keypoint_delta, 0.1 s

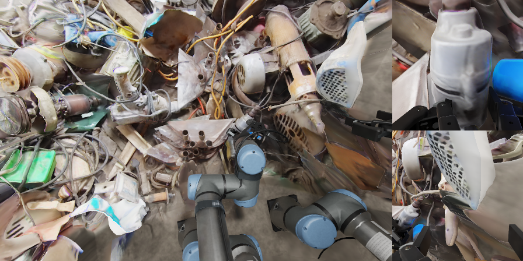R 484 485 82, -8 90 44, 98 0 18, 87. L 263 837 53, 19 94 30, 84 1 -55, 40. Camera 915, 9 99 9, 100 -9 0

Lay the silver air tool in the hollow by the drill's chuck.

L502497498466500522531501478
